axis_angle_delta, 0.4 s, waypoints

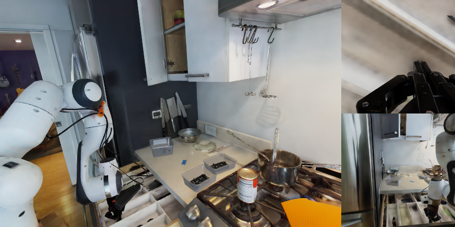R 349 116 -139, 0 1 -100, -98 -18 0, 6. Camera 6 -579 580, 75 62 -25, 62 -78 -9

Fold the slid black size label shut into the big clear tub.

position: 0.1 0.0 1.3; rotation: -0.32 -0.45 0.83 0.1; gripper: 0.0
